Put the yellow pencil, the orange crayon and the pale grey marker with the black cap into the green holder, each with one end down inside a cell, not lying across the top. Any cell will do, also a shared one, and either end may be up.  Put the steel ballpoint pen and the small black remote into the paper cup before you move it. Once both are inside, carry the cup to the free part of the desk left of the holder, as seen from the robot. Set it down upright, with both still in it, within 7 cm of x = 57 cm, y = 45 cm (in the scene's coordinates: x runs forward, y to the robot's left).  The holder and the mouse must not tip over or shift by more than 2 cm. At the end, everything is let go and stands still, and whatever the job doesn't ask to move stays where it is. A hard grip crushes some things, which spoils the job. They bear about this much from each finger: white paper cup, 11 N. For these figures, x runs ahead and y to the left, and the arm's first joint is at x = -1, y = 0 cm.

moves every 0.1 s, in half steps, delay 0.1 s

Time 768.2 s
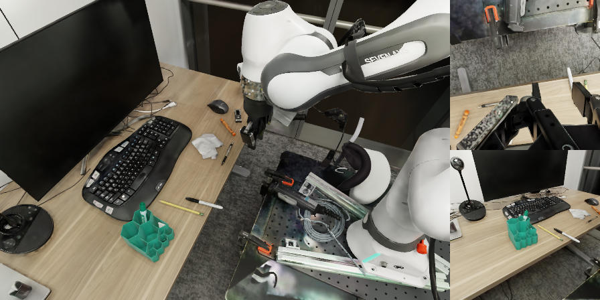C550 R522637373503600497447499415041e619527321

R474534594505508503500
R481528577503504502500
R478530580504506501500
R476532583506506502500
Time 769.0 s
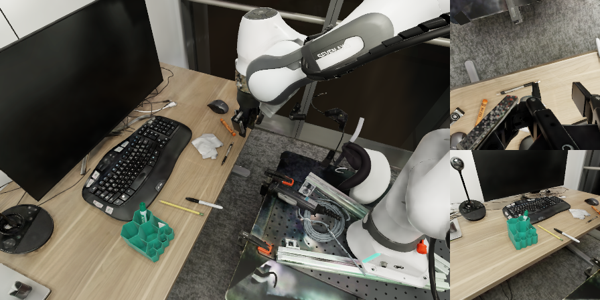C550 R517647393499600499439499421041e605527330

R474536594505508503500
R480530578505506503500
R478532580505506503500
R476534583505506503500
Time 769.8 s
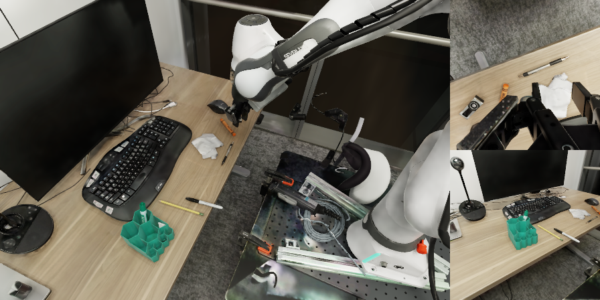C550 R514657413496600504432501426041e592531341

R469540590503510507500
R476534573502506504500
R475536578502506504500
R473538581504508505500
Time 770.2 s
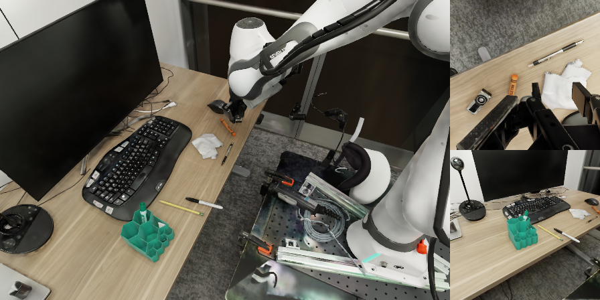C550 R511663424495600506428501430041e584535348

R470542589504510508500
R476534573504508505500
R476538576504508505500
R473540581504508505500
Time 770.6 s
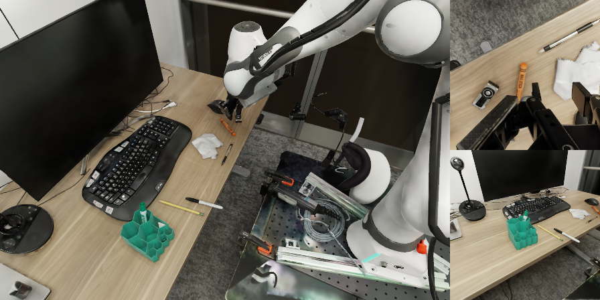C550 R509669434493599508425501434041e578540354

R472542585504508505500
R475536575504506505500
R479538566504506505500
R480534557504506505500
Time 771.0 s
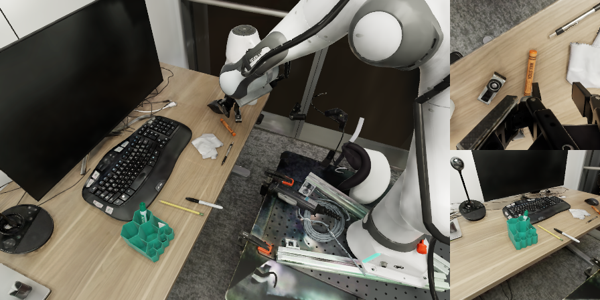C550 R507675443492599510422501438041e574545359

R483530549504504505500
R485526543502504504500
R485520539
R486516534502504504500
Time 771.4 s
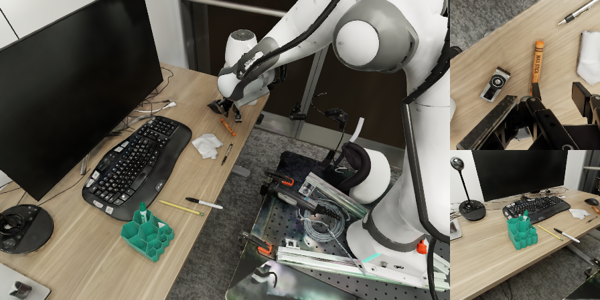C550 R506680448492599512420501440041e571549363

R487512530
R488512528
R489512526
R489510526502502504500
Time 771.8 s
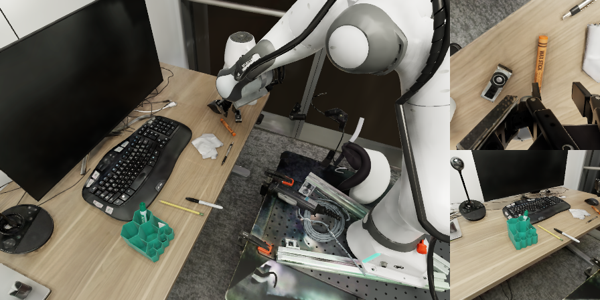C550 R505682451492599512419501441041e569552365

R490506522
R490504518
R491500513
R492498511
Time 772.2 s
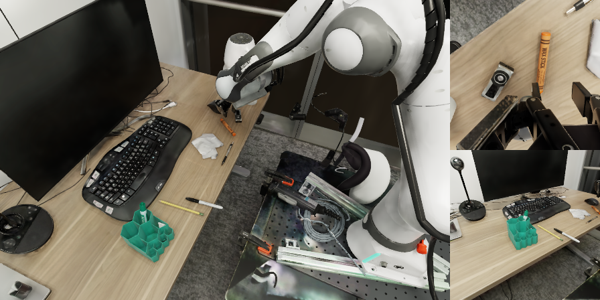C550 R505683452492599513419501441041e568553366

R492496511
R492496511
R493498510
R495500507
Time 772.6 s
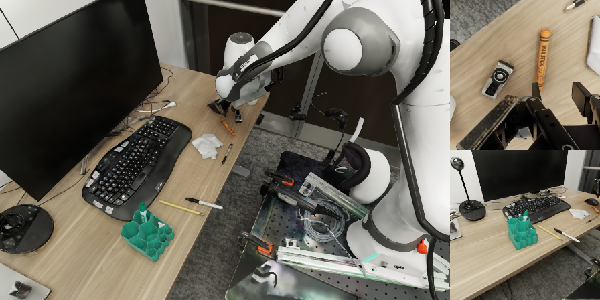C550 R504682453491599513419500442041e568553366

hold
hold
hold
hold
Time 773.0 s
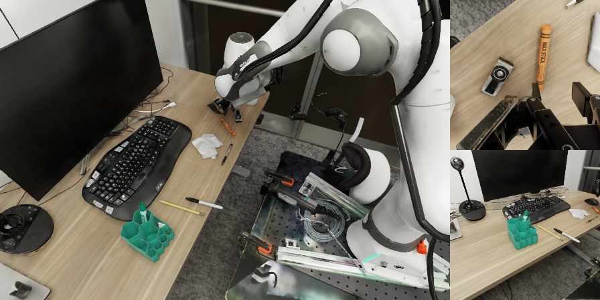C550 R504683454490599513419500441041e568554367

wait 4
R508522491500504500500
R514546483500506500500
R521570473500508500500
R527586465500510500500
R527588465500512500500
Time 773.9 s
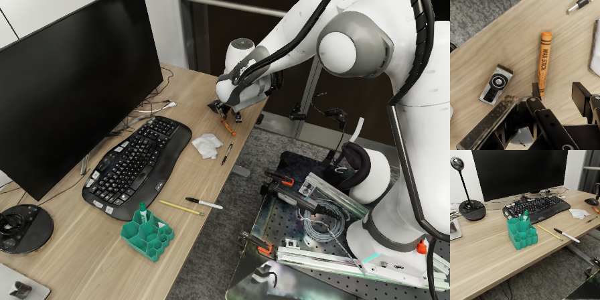C550 R506690452490599513418499443041e566556368

R524586468501514498500
R518572478501512498500
R511562484500510500500
R505546489500508500500
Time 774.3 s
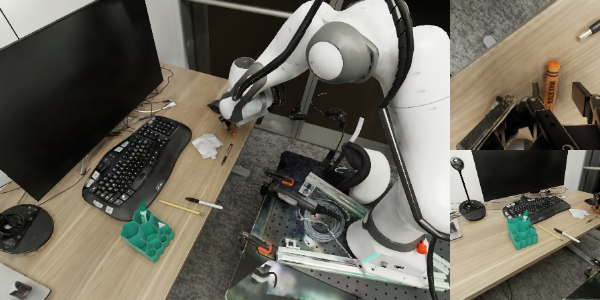C550 R509703449491599514416500445041e563561370

R501536491500508500500
R502522494500506500500
R501514496500506500500
R501506496
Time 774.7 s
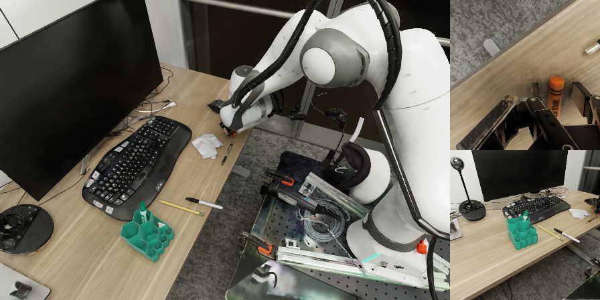C550 R509707447491599514416500446041e562563371

R502502494
R502502494
R502502494
R502502494500506500460
R502502494500506500460
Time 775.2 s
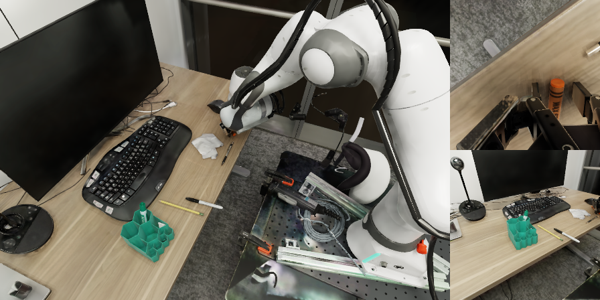C550 R509708447491599514416500446038e562564371

R503502495500506500462
R506504495500504500472
R511504495498504499481
R511504495498504499486
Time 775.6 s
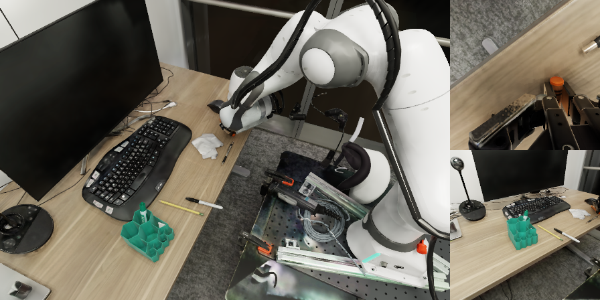C550 R508707447491599514415500447014e562564371

R509504494498502499486
R509504494499502497486
R509504494
R509504494
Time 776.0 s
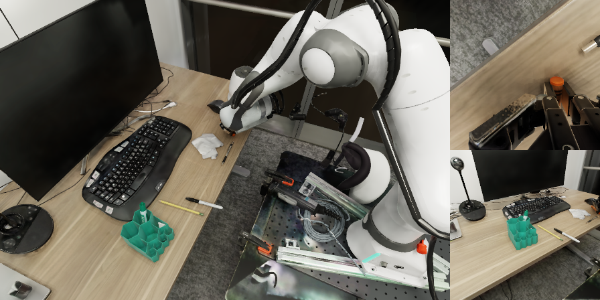C550 R508707447491599514414499448014e562563371

R509504494
R509504494
R505478486498500496490
R500452478493500495490
R486420446485504490490
R467388421479506485490
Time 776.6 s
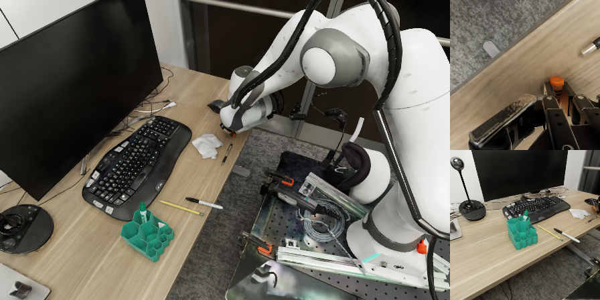C550 R509707446492599513414499449014e562562370

R449370399473506483490
R456390420482504487490
R456398420482504487490
R464418429483504486490
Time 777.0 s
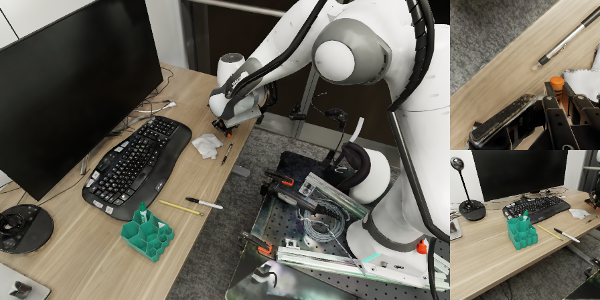C550 R502692431498600499412498453014e563554362

R465428427481504485490
R459428430482504487490
R467440450489504492490
R463442448489504492490
